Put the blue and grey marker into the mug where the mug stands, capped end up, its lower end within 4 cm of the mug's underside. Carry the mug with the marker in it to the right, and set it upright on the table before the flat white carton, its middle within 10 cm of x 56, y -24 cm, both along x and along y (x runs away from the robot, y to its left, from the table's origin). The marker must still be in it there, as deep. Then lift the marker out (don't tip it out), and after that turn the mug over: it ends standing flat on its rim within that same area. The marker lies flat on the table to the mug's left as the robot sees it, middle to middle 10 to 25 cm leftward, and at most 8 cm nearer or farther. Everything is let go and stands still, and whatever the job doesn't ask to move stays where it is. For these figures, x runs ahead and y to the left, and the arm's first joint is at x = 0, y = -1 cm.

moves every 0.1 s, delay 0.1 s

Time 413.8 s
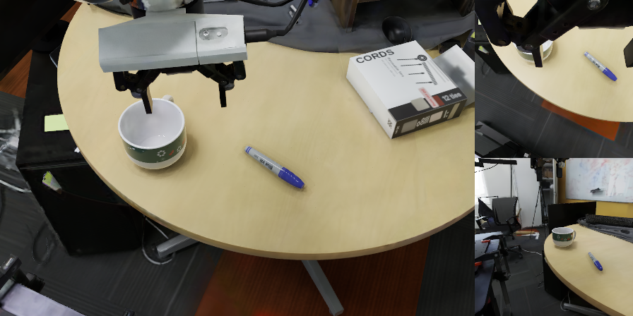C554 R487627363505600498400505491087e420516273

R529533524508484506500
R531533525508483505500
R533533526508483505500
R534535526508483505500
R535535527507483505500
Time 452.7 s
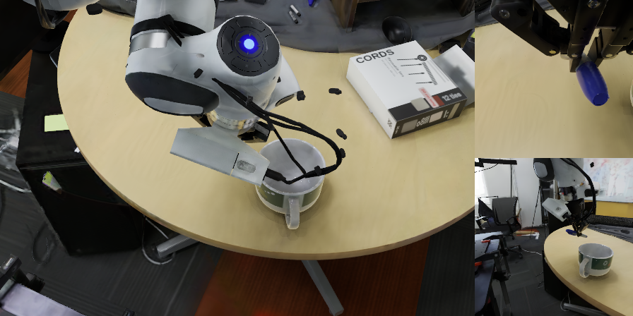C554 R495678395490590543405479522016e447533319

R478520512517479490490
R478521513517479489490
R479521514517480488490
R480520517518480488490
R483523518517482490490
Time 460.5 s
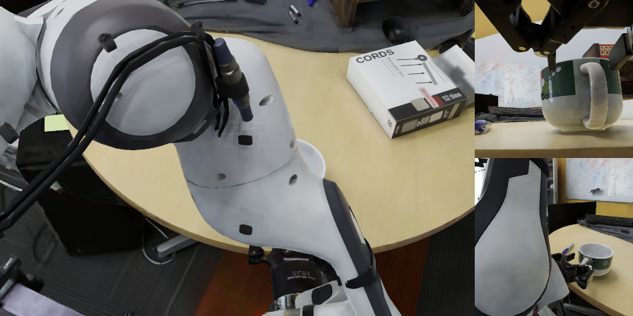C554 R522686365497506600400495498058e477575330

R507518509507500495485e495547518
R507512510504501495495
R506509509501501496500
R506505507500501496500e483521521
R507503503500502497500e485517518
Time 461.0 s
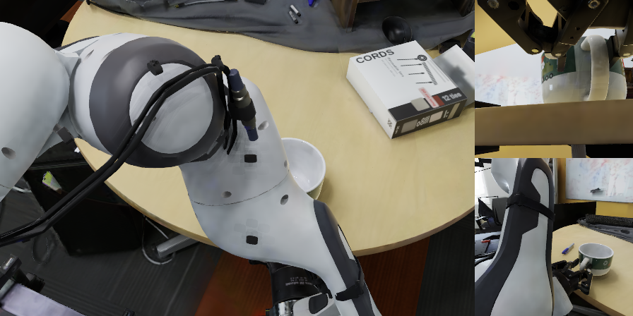C554 R523689369497499600400497497043e477588334

R505504501499502497500
R503506500499502497500
R504506499499502498500
R504505498500502498460
R504505499500502498460
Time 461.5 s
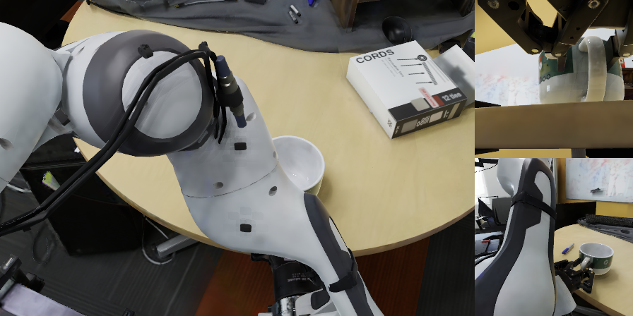C554 R523689369496499600400498496040e474591337

R503505499500502498460e490514511
R502504500499501498470e490512510
R500503500499500499480
R499502500499500500485
R499502500499500500485
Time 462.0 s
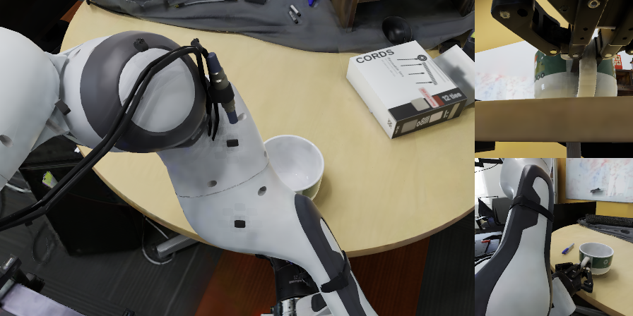C554 R524690369498499600400500498015e472593340

R499502499499500500485
R499500500497500500490
R499498500495500500490
R499492501488501500490e471486522
R499487502482501500490e458476529
R499481503476501500490
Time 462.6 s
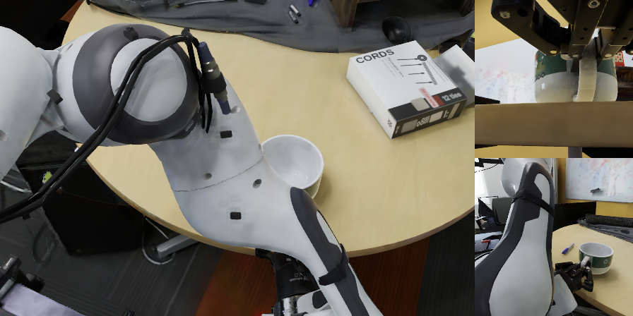C554 R524689369496506600400500496015e466591343

R499478504472502499490
R500474502472504500490
R499472499472504500490e438451519
R498467495474504500490e441452512
R497462494476503501490
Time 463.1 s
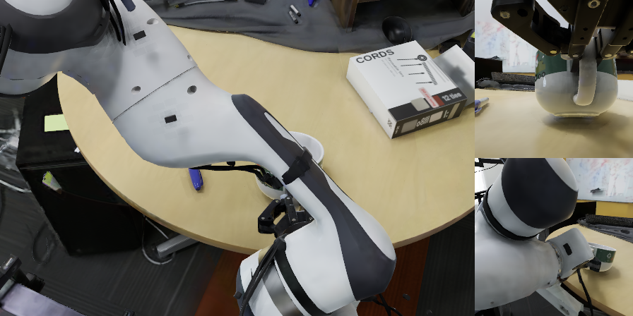C554 R525683372496537593400501495015e447583353

R497464495483503501490
R497466497489503502490
R498474497495510512490
R500482496499516522490
R501485496501527538490
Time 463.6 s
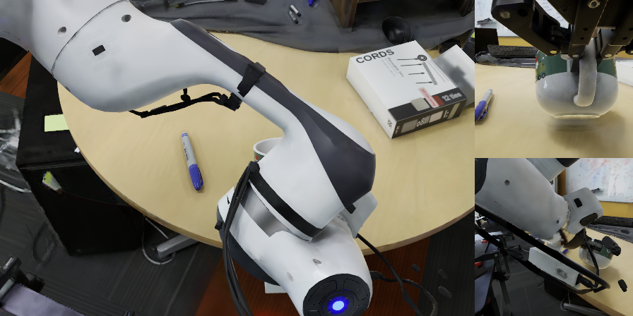C554 R524676371498559581400494501015e431575356

R502485498503535549490e525446474
R502483501503541558490e530439468
R503481504505545562490
R504478506506546563490
R505478507505546564490
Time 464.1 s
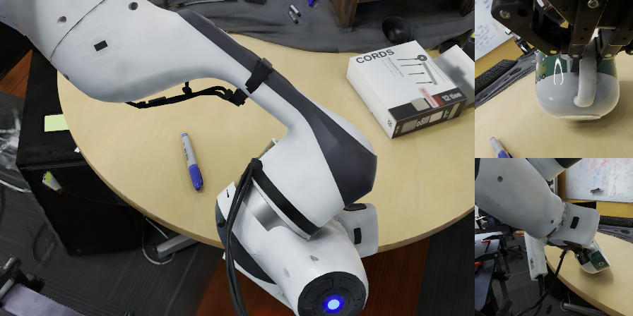C554 R523678369498561579437437547015e434567352

R504479507505546564490
R505479508505546565490e531447458
R505479508504546565490e530450457
R505477508505546565490
R505478506504546565490
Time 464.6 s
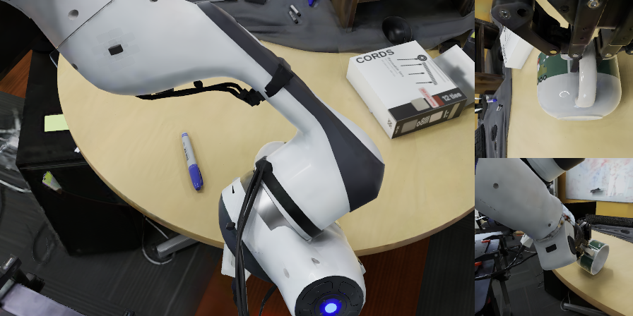C554 R523677370499560580522422559015e440558346

R502481505503545566490
R501483505503543563490
R501483506503541561490e521468463
R503482506503534551490e520470465
R503480506504529543490
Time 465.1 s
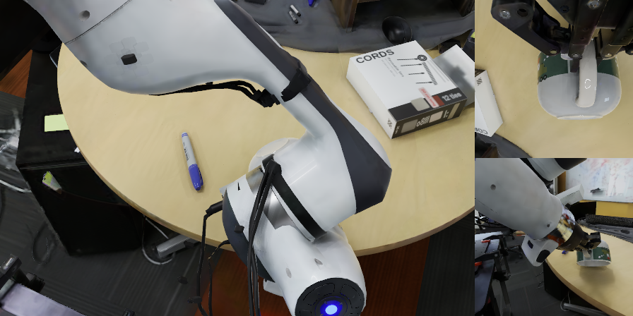C554 R523678369499560580593471523015e445551340

R505478506504518528490
R505478506505510516490
R505478506505504507490
R505478506504502504490
R505478506504501502490
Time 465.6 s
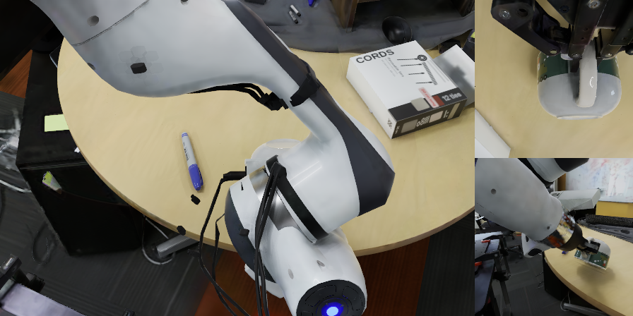C554 R523678369498559581600498503015e448548336

R505478506504501502490
R505478506505500501490
R504480506504500500490
R503485505503500500490
R500491505
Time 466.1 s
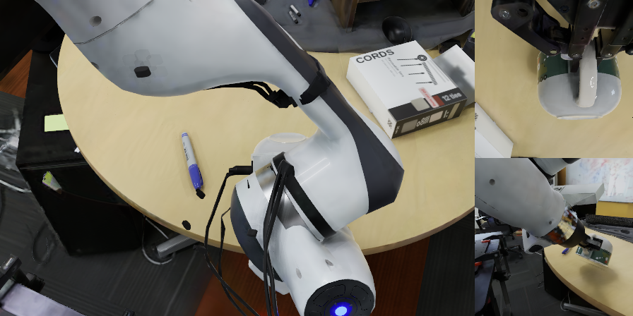C554 R525673370498557582600500502015e449545333

R498498504
R496504502
R496506499
R498506498
R499505497
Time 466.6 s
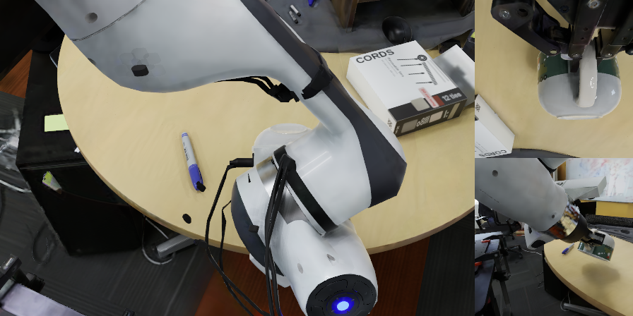C554 R525671372498556583600500503015e449543331

R500504498
R500504498
R501503499
hold
hold
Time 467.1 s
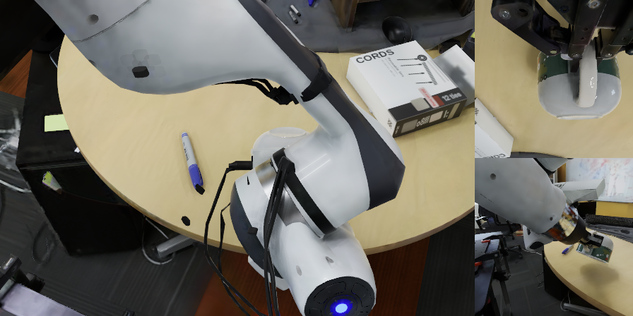C554 R524673371498557582600501502015e449544331

R501499501
R502498501
R502498501
R502498501
R501499501
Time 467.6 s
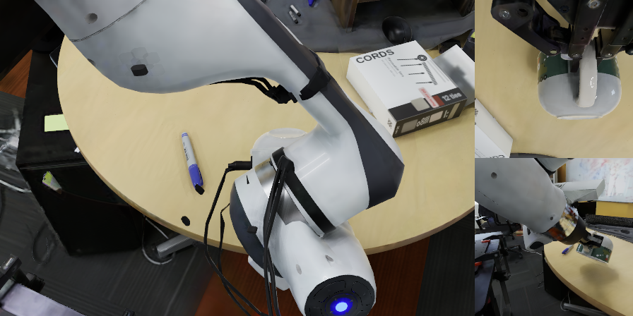C554 R524673371498557582600500503015e449544332

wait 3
R501502501503500500490
R501504500505501500490
R501511498510501500490
R501517495514500499490
R501524493519500499490
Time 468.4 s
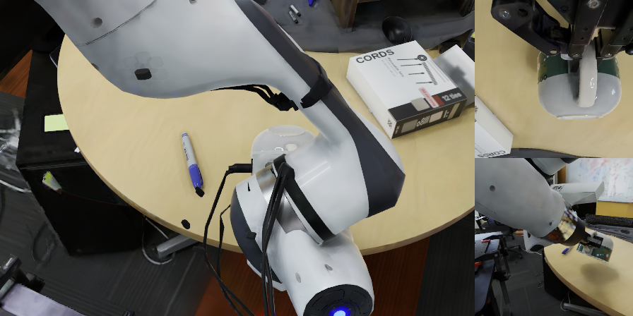C554 R524673372497551586600502502015e453548333

R502530492522500498490
R503532492524500498490
R503533493524500498490
R503532494525500499490
R502532496525500499490
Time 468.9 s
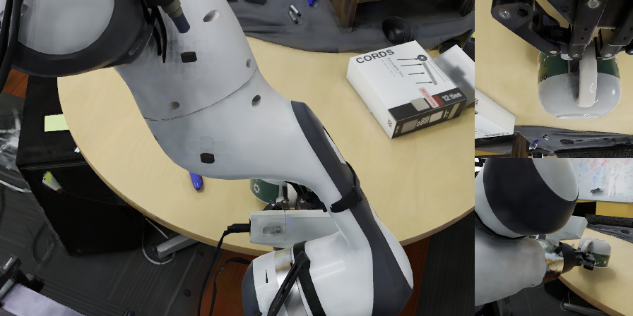C554 R523683368498525597600501502015e468564332

R501530498523500499490
R501528499520500499490
R500523500514500499490e528542481
R500517502510500499490e520529484
R500510503506501499490
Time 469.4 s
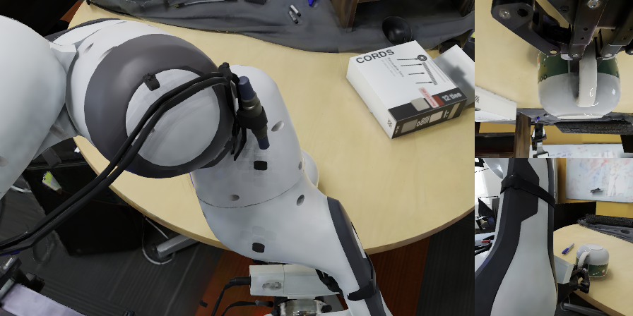C554 R524691366498506600600501502015e480580328

R500504504505501499490
R499503503503501499490
R498502503503501499490
R497502502
R497502501
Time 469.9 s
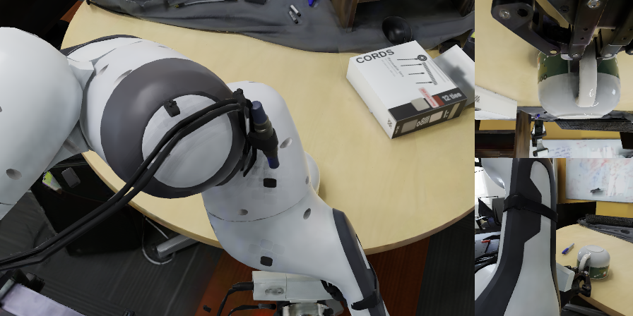C554 R524693367497503600600501503015e482584326

R497503501502501499531
R497503500502501499531
R498502499501501500530
R499505498499500500521
R498505497498500500512
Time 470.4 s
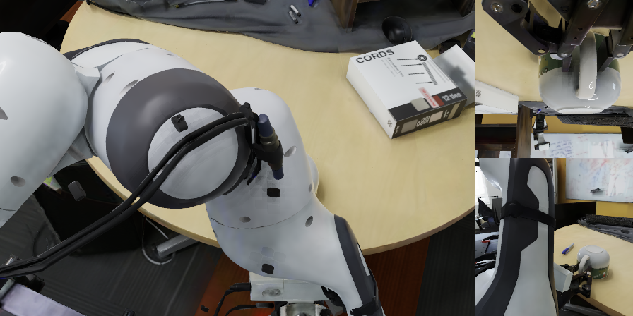C554 R524692367499499600600500501043e483584325

R497503496
R496497493496499500540
R496490490494500500540
R495478487488500501539
R493467487482501501529
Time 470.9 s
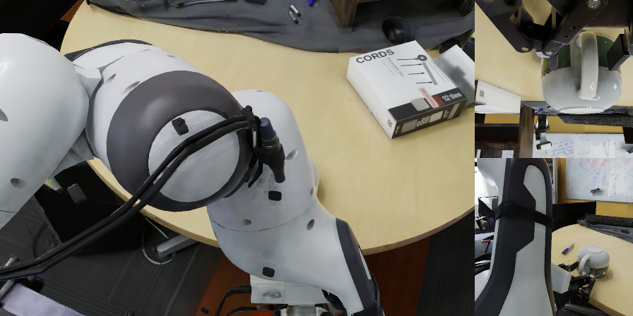C554 R525691366500500600600499500063e482582325

R490458490476501501520
R487450494472502503510
R484448496472503504500e435399501
R482449495474504504500e432404491
R482458494480504504500
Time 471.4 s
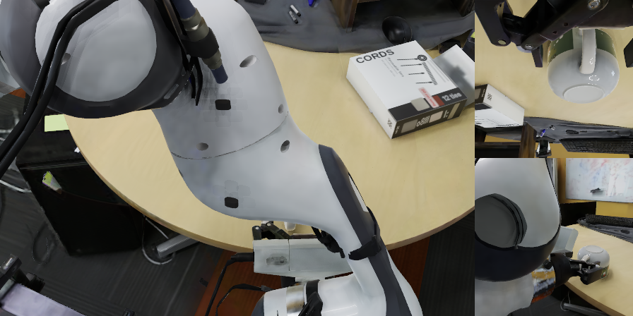C554 R526678364501529596600497500088e470559327

R483468492485504504500
R485481492491503504500
R488491492494502504500
R490497492496501504500
R493499493496501503500
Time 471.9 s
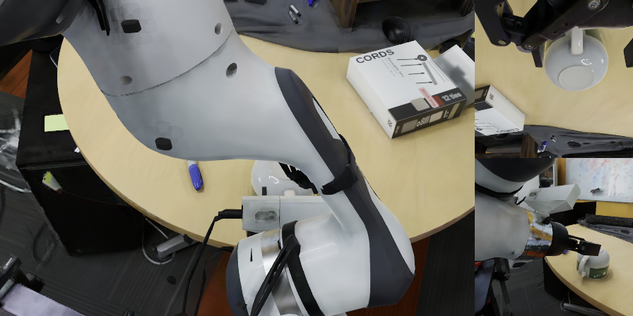C554 R523670363504538593600498497088e459544325

R494499494496501503500
R495498495496500503500
R495497497497500502500
R496496499
R498497500
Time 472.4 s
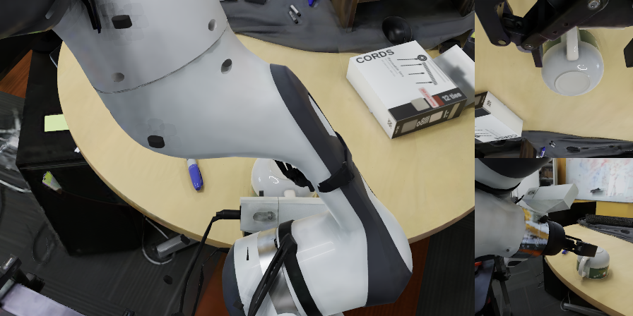C554 R522670361503541591600500497088e458543324

hold
hold
hold
hold
hold
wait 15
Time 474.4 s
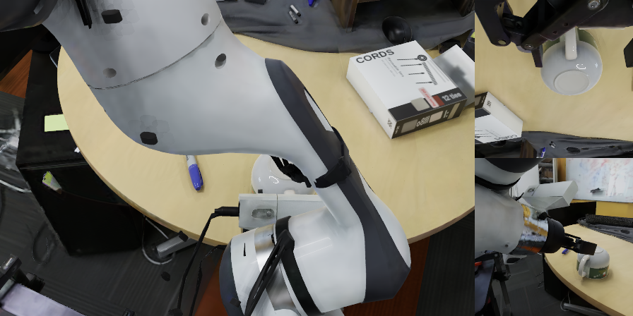C554 R522669361503541591600500497088e457542324

done
